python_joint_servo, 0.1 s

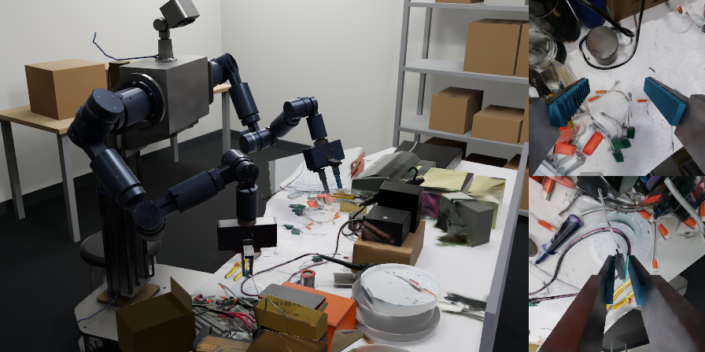R joints 140 -77 43 82 49 -107 -71, 409 -329 68, -4 8 -100, -88 -47 -1, 15. L joints -118 -102 125 -97 -3 104 -12, 523 218 137, 35 -18 -92, -44 -90 0, 63. Camera 950 -1678 884, -32 88 -34, 94 34 0
right.servo_j([2.435, -1.341, 0.757, 1.435, 0.855, -1.872, -1.247])
right.gripper.move(0.015)
left.servo_j([-2.056, -1.776, 2.174, -1.695, -0.047, 1.810, -0.209])
left.gripper.move(0.063)

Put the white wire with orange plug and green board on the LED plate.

right.servo_j([2.420, -1.282, 0.762, 1.472, 0.881, -1.873, -1.358])
right.gripper.move(0.000)
